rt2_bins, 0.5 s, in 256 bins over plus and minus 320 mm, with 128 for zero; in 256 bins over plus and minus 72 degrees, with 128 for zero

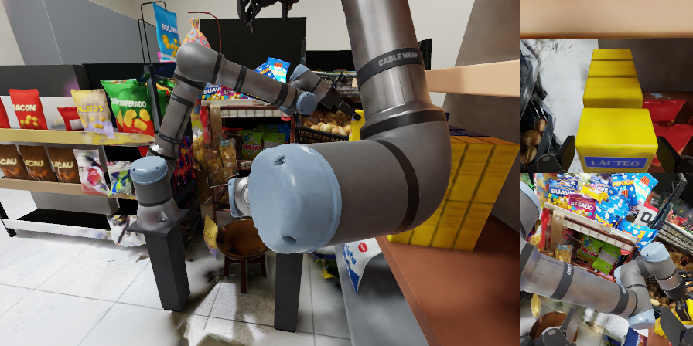R 50 -157 1084, 81 7 -59, 32 -89 32, 87. L 355 -492 810, -1 -83 -55, -100 1 0, 84. Camera -631 -252 940, 91 16 -38, 17 -98 0

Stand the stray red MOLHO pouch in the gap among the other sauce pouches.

0 128 128 128 128 128 128 1 128 155 152 128 128 128 9
